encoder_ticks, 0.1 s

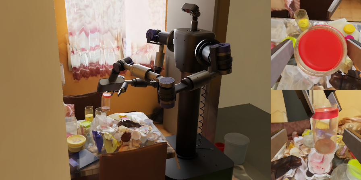R joints 104 -97 -75 -88 72 62 -77, 520 -51 251, 47 88 -7, 88 -47 0, 78. L joints 10 64 -11 -80 -93 54 20, 577 12 277, 7 -64 -76, -100 -9 -2, 66. Camera 978 1677 932, -32 -88 -34, -94 34 0
3234,944,1196,1051,2865,2755,1171,78,2158,2779,1928,1138,991,2666,2276,66

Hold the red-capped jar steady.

3234,944,1196,1051,2865,2755,1171,78,2184,2780,1881,1138,964,2710,2355,61
